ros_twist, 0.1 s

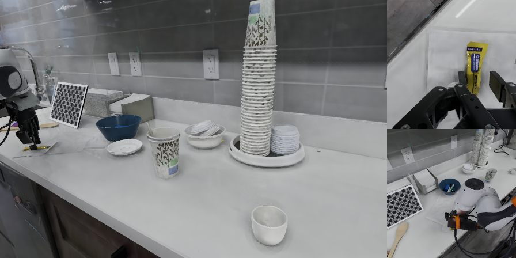R 456 422 25, 14 16 -98, 63 74 21, 36. Camera 138 -575 349, 74 59 -33, 60 -79 -5

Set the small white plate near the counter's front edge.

twist: {linear: {x: 0.000, y: 0.000, z: 0.000}, angular: {x: 0.00, y: 0.00, z: 0.00}}
gripper: {position: 0.034}
